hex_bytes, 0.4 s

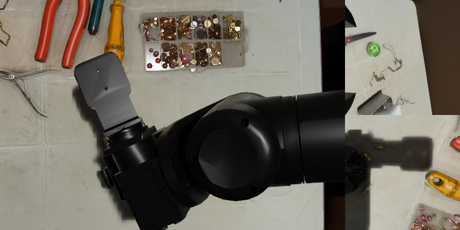R 21 712 -58, 0 100 0, 91 0 42, 6. L -341 572 161, 21 58 79, 96 2 -27, 94. Camera 727, 9 100 -1, 100 -9 0

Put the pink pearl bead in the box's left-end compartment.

8B68636B580E80587EFFF800800800800800800000
